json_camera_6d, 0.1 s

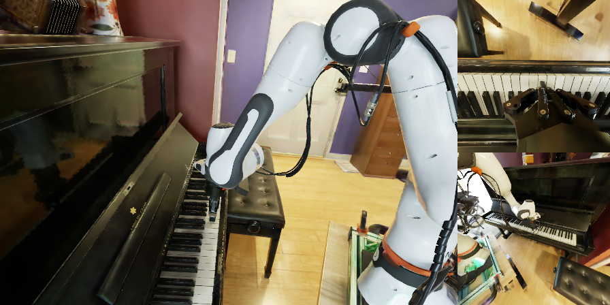R -57 229 855, -12 90 42, -4 42 -91, 0. Camera 588, 10 -90 -42
{"arm": {"position": [-0.057, 0.229, 0.855], "rotation": [0.992, 0.124, 0.016, -0.037, 0.419, -0.907], "gripper": 0.000}}

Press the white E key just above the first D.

{"arm": {"position": [-0.053, 0.237, 0.859], "rotation": [0.995, 0.095, 0.013, -0.028, 0.417, -0.908], "gripper": 0.000}}
